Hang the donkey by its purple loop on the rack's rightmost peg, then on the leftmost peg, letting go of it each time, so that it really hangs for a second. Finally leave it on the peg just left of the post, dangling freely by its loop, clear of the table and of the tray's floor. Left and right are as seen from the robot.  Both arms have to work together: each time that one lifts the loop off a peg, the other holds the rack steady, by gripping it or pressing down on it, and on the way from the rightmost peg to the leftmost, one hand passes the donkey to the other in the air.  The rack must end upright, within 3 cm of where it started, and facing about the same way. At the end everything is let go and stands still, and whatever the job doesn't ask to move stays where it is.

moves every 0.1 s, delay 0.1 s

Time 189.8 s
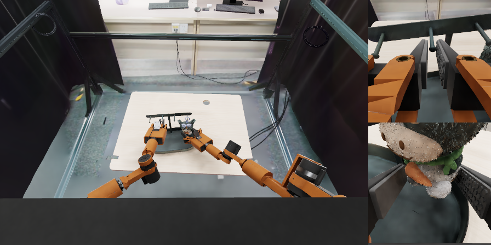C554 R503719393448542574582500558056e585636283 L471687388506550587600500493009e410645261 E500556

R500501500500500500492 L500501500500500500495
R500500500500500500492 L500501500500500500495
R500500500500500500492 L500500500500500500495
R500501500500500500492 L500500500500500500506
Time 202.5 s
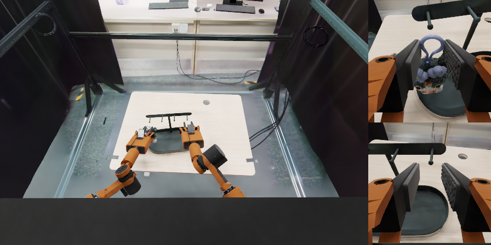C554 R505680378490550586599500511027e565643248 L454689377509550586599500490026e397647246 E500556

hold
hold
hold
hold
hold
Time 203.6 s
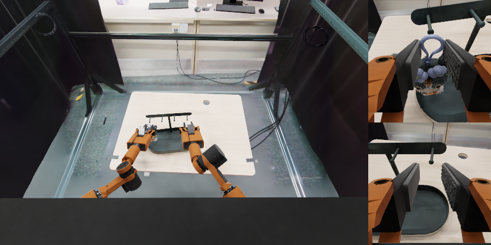C554 R505680377490550586599500511027e565643249 L455689382509551586599500490026e398647250 E500556

L500499519
L500502513
L501504509
R499502504500501500500 L500503505
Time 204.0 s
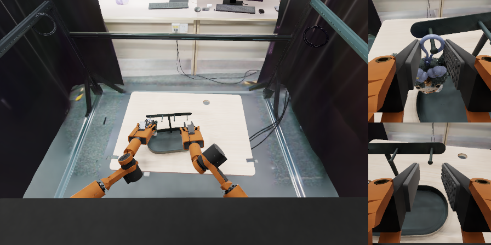C554 R505680378491550586599500511027e567643251 L455690389509550586599501490026e399646256 E500556

R499504507500502500500e504499516 L500502502
R499507514500503500500e501497522 L500502500500500500516
R497508519500503500500 L500501500500500500516
R499505513 L500501499500500500512
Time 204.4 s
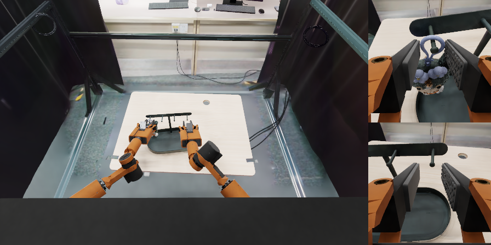C554 R504682382493550586600500508027e567642256 L455690390509550586599501490034e399646257 E500556

R499505510 L500497493
R500506512 L499494489
R500505508e507499515 L499496492
R500502504e508500513 L499498492
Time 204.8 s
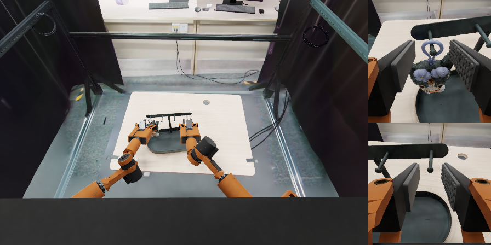C554 R504684386494550587600501507027e565641261 L455688388509550586599500490041e399646255 E500556

R502501502 L499497493
R502501502 L499498493
R501502501 L499499494
L499498495
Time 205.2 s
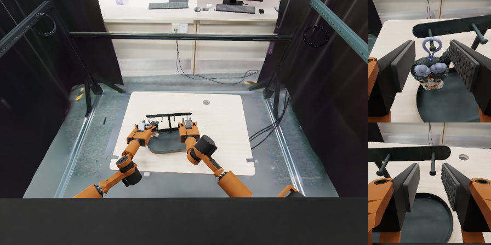C554 R503684387494550587600501507027e567640264 L454686385509550586599500490041e398646253 E500556

R501501501e507500508 L499498496
Re508500510 L500499496
L500499496
L499499497
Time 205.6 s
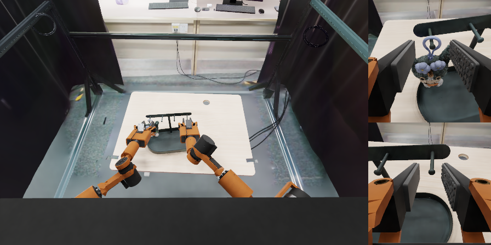C554 R504685387494550587600500507027e568640266 L454685383509550586599500490041e397647252 E500556

R500501500500500500495
R500500501500500500495
R500501500500500500492
R500501500500500500492
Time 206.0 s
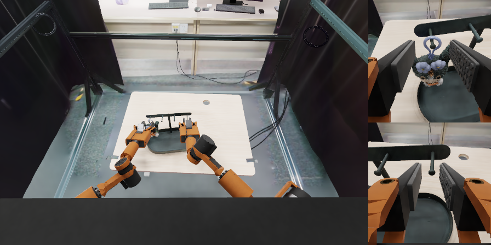C554 R504685387494550587600500507021e568640266 L454685383509550586599500490041e397647251 E500556

R500501500500500500492
R500501500500500500493
R500500500500500500494
R500500500500500500495
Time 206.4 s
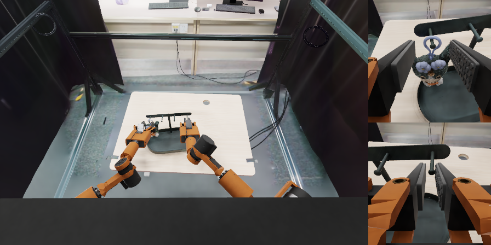C554 R504685387494550587600500507008e568640266 L454685383509550586599500490041e397647251 E500556

R500501500500500500495
R500501500500500500495
R500500500500500500495
R499500500500500500506
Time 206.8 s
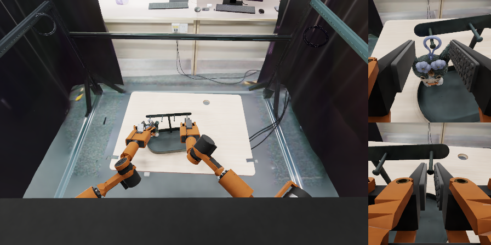C554 R504685387494550587600500507008e568640266 L454685383509550586599500490041e397647251 E500556

hold
hold
hold
L501503504
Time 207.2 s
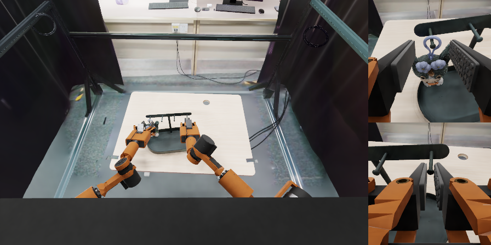C554 R504685387494550587600500507008e568640266 L454685383509550586599500490041e397647251 E500556

L502506508
L502507511
L502506511
L501505509
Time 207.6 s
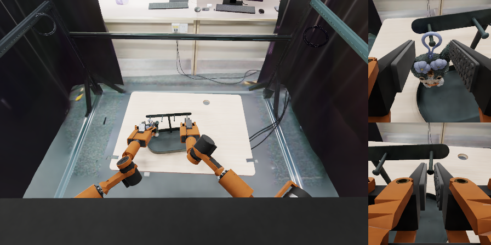C554 R504685387494550587600500507008e568640266 L455688385509551586599501490041e398646253 E500556

L501504507500501500500
L500502504
L500502503
L500503504
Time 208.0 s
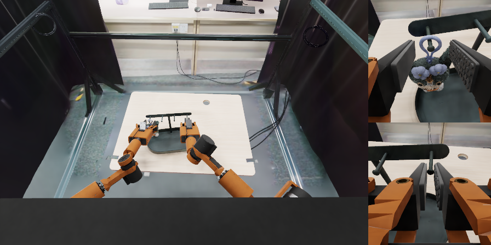C554 R504685387494550587600500507008e568640266 L455689388509550586599501489041e398646256 E500556

L500503505
L500502503
L501501501500500500495
L500500500500500499495
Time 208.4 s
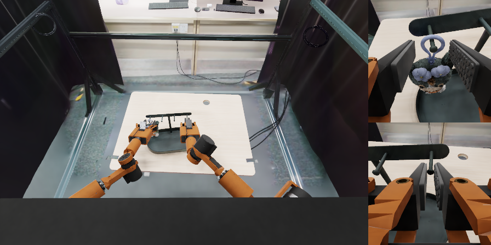C554 R504685387494550587600500507008e568640266 L455690389509551586599501489040e399646257 E500556

L500501500500500499492
L500501500500500500492
L500500500500500500492
L500501500500500500492
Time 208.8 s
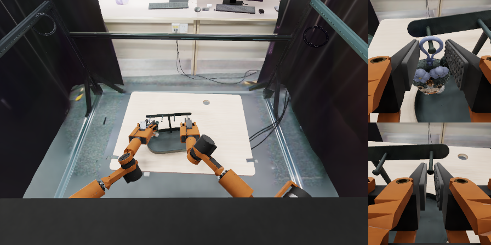C554 R504685387494550587600500507008e568640266 L455690389510550586599500489029e399646257 E500556

L500501500500500500492
L500500500500500500495
L500501500500500500495
L500499500500500500506
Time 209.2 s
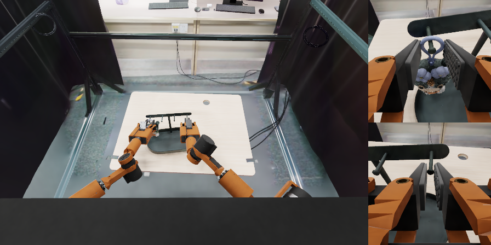C554 R504685387494550587600500507008e568640266 L455690389510550586599500489027e399646257 E500556

L500495500
L500497500
hold
hold
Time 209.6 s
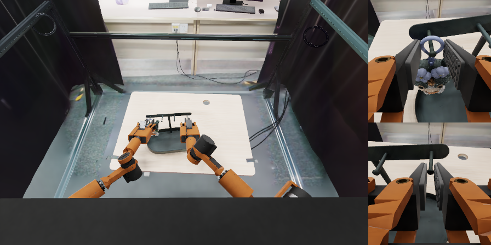C554 R504685387494550587600500507008e568640266 L455689390510550586599500489027e398646257 E500556

hold
L500500499
L499499497
L499499492
L499499487
L501500480
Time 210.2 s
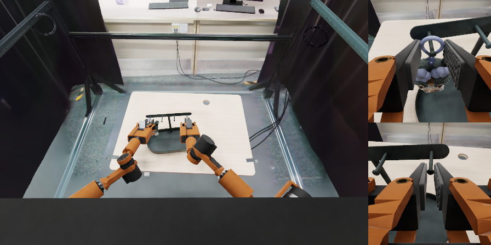C554 R504685387494550587600500507008e568640266 L455688388510550586599500489027e398646255 E500556

L503500476
L510501474
L515500473
L522500479
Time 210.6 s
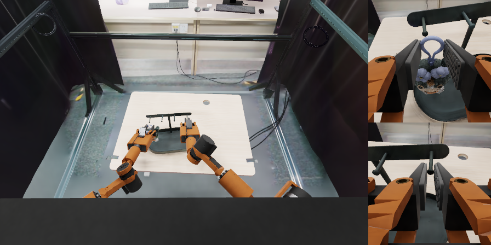C554 R504685387494550587600500507008e568640266 L457687378510550586599500489027e398647248 E500556

L525500487
L518500493
L513500501
L514500507
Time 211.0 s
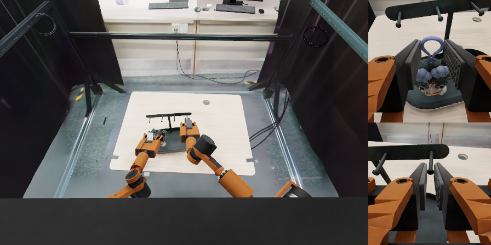C554 R504685387494550587600500507008e568640266 L466688372510550586599500488027e405648244 E500556

L513499508
L508499505
L503500506501501500500
L501500507
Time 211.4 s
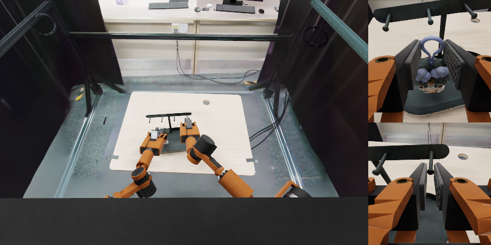C554 R504685387494550587600500507008e568640266 L470688375510550586599500488027e409648247 E500556

L501499507
L501500506
L501500506
L501500505
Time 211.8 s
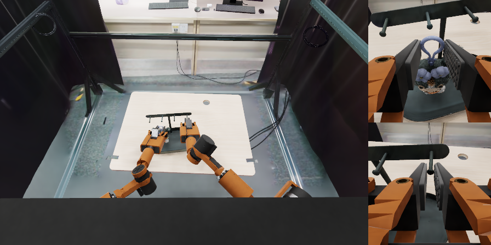C554 R504685387494550587600500507008e568640266 L471688378510550586599501488027e409648249 E500556

L500500504
L500500503
L500501503
hold
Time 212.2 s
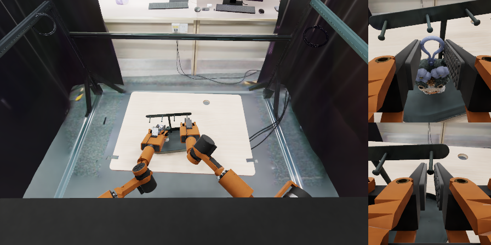C554 R504685387494550587600500507008e568640266 L471688379510550586599501488027e409647251 E500556

hold
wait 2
L500500504
L501499508
L501499514
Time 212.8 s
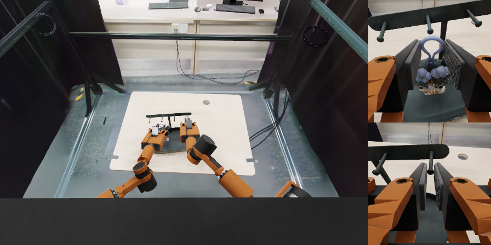C554 R504685387494550587600500507008e568640266 L471687381510550586599501488027e410647253 E500556

L501500519
L500500519
Re506500506 L500500516
Re507500507 L500502510
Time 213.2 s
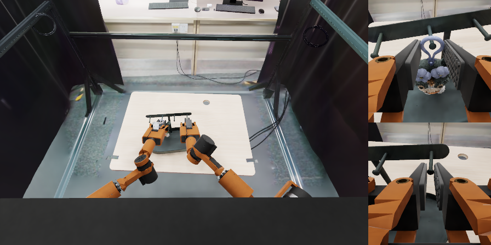C554 R504685387494550587600500507008e569640266 L471688388510550586599501488027e411646258 E500556

L500504506
R501501500500500500534 L500504503500500500516e496499507
R500501500500500500534 L500503500500500500516e495499506
R500501500500500500526 L500500499500500500512
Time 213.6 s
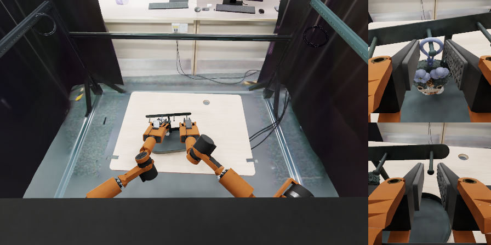C554 R504685388494550587600500507025e570640268 L471688391511550586599500488035e411645260 E500556

R500501500500500500508 L500499498
R500498496 L498495490
R501496492e509503501 L497491483
R502492484e512505496 L495487476
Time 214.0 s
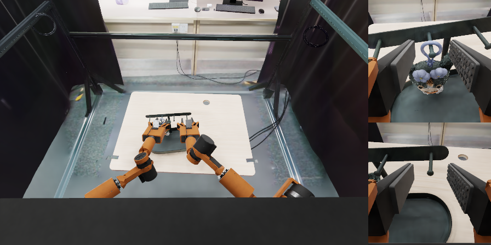C554 R504684387494550587600500507041e570640268 L471686388511549586599500488041e409646259 E500556

R504487479 L493485472
R503489482 L494487477
R510486477 L488485474
R516478470 L482479468
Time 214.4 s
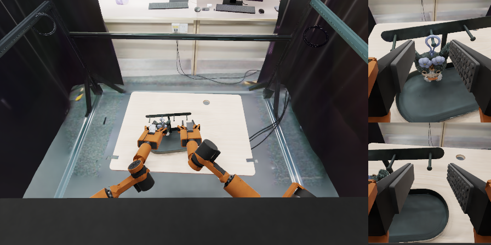C554 R505678379494549587600500507041e575643264 L468679378511549586599500488041e405647251 E500556

R513486479 L487488477
R506495492 L495495491
R503498496 L497499496e503501492
R502497497 L497498497e504502492
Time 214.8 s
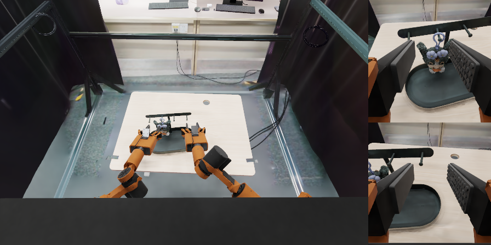C554 R510673372494549587600500507041e579645258 L464675370511550586599500488041e400648244 E500556

R503498497 L497499497
R503499497 L497499497
R502499497 L498498497
hold
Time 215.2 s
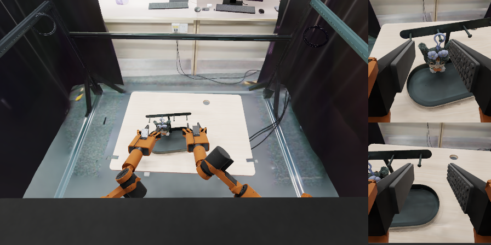C554 R511672370494549587600500507041e580645258 L463673369511549586599500488041e401648242 E500556

hold
hold
hold
hold
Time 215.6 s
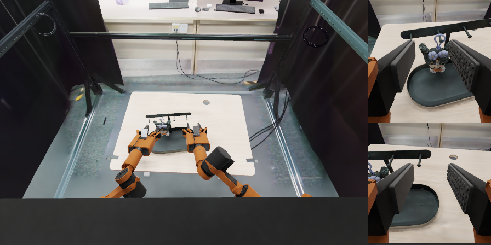C554 R511672370494549587600500507041e580645258 L463673369511549586599500488041e401648242 E500556

hold
hold
hold
hold
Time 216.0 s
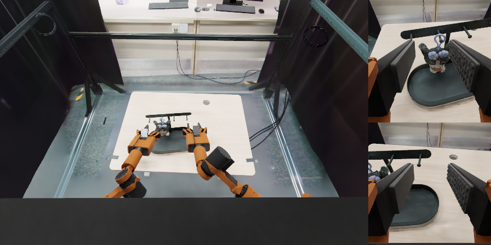C554 R511672370494549587600500507041e580645258 L463673369511549586599500488041e401648242 E500556

hold
hold
hold
hold
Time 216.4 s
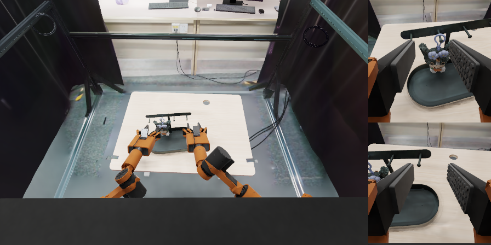C554 R511672370494549587600500507041e580645258 L463673369511549586599500488041e401648242 E500556

done
